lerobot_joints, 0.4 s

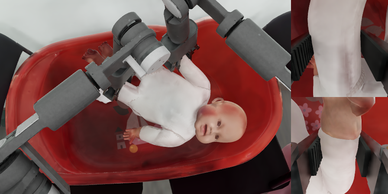R joints -18 104 44 -33 26 96 3, 631 -94 280, 17 -17 -97, 50 -84 23, 30. L joints -144 -107 151 -59 -30 101 -105, 586 83 261, 12 8 -99, 71 -70 3, 50. Camera 175 76 1104, 41 -6 -91, -15 -99 0
{"right_j1.pos": -17.6, "right_j2.pos": 103.6, "right_j3.pos": 44.2, "right_j4.pos": -32.9, "right_j5.pos": 25.9, "right_j6.pos": 95.9, "right_j7.pos": 3.2, "right_grip.pos": 40, "left_j1.pos": -143.6, "left_j2.pos": -106.7, "left_j3.pos": 150.5, "left_j4.pos": -59.1, "left_j5.pos": -30.4, "left_j6.pos": 100.6, "left_j7.pos": -104.8, "left_grip.pos": 67}

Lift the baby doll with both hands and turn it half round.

{"right_j1.pos": -15.1, "right_j2.pos": 104.6, "right_j3.pos": 46.2, "right_j4.pos": -29.2, "right_j5.pos": 25.6, "right_j6.pos": 98.1, "right_j7.pos": 6.3, "right_grip.pos": 26, "left_j1.pos": -145.7, "left_j2.pos": -107.4, "left_j3.pos": 151.3, "left_j4.pos": -58.6, "left_j5.pos": -30.6, "left_j6.pos": 101.2, "left_j7.pos": -102.1, "left_grip.pos": 14}
